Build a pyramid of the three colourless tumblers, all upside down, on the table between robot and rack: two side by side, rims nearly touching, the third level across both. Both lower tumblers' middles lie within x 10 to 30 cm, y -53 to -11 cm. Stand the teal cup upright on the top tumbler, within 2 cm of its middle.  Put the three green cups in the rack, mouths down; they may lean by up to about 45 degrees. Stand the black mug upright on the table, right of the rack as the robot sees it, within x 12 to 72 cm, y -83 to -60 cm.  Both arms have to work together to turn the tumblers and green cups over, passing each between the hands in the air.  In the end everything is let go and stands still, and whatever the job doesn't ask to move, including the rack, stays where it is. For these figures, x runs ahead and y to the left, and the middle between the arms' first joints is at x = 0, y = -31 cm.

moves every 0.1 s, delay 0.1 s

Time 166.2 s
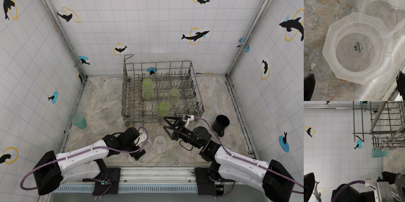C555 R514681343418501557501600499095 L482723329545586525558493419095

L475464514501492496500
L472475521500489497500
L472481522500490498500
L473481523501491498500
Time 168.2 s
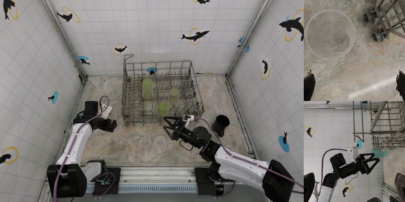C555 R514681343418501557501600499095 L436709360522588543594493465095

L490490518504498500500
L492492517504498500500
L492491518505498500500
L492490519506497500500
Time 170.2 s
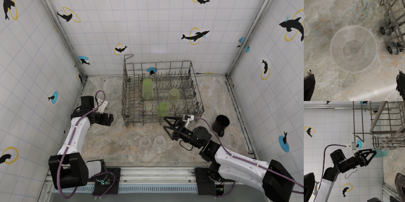C555 R514681343418501557501600499095 L430707368518586547596495471095

hold
L498508507503500500500
L497516515506500500500
L498531510504500500500
L500544501499500500500
L502534497
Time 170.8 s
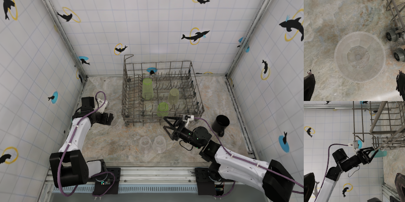C555 R514681343418501557501600499095 L429712371517585550596497472095

L503528502498500500500
L505525506499500499500
L505525503
L507521504496501499500
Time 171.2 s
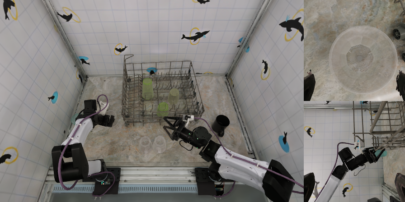C555 R514681343418501557501600499095 L429719373517585550596496473095

L509513507497501500500
L510510509
L507503508
L505499510
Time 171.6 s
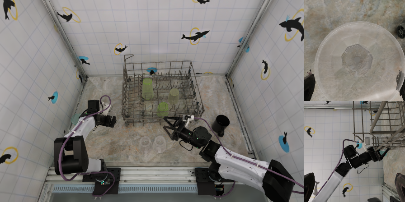C555 R514681343418501557501600499095 L431724374518587546596495473095

L505499510
L507501510
L507501509
L507501509
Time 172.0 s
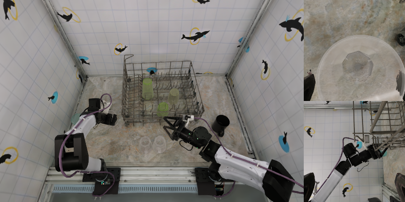C555 R514681343418501557501600499095 L431724377517587547596495473095

L506500507499502499500
L505500505
L505501502
L505502499
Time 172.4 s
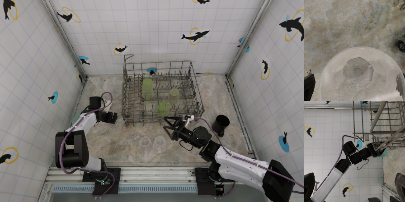C555 R514681343418501557501600499095 L431723380517586547596495473095

L505503498
L505503498
L505503498
L504502498
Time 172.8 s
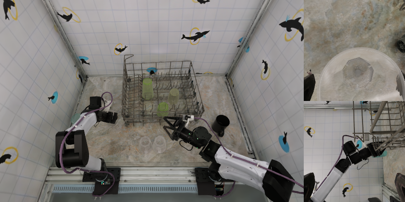C555 R514681343418501557501600499095 L432724380518587547596495473095

L503501499
hold
hold
hold
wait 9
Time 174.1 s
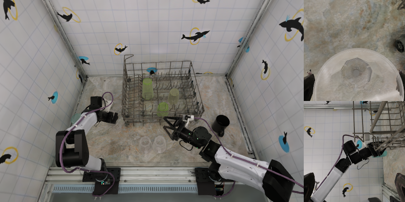C555 R514681343418501557501600499095 L432724380518587546596495472095

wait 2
L500500500500500500495
L500500500500500500495
L500500500500500500490
L500500500500500500490
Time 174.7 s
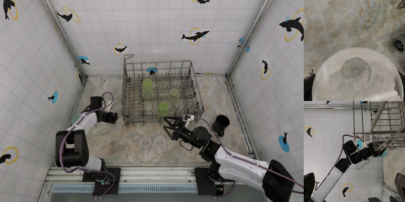C555 R514681343418501557501600499095 L433724379518587546596495472089

L500500500501500500490
L499500500500500500490
L499500500500500500495
L499500500500500500495
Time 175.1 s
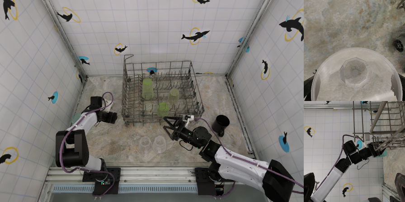C555 R514681343418501557501600499095 L433724379518587546596495472082

L503491491496500498495
L506483483492501497505
L513470473492501489500
L519459466495500481500
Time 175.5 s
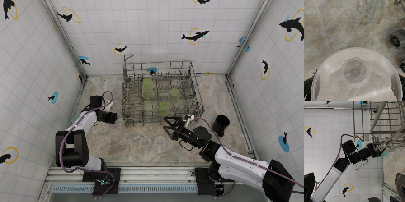C555 R514681343418501557501600499095 L434722377520589541596491472082

L522460458497497477500
L522466456498495475500
L519478462497495479500
L521487460495495478500
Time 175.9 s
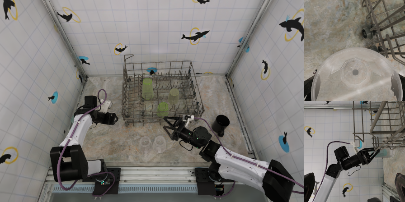C555 R514681343418501557501600499095 L439710368536584541593474473082

L524490457494495476500
L519492465495495480500
L523486470497495479500
L526483474497495477500
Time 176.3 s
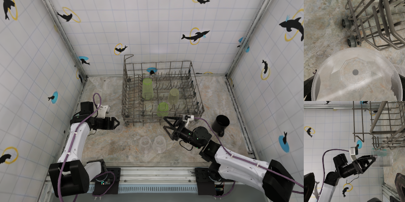C555 R514681343418501557501600499095 L444706358549577541587457477082

L531480476498494474500
L533477480499494473500
L536474487501495472500
L538472494503496472500
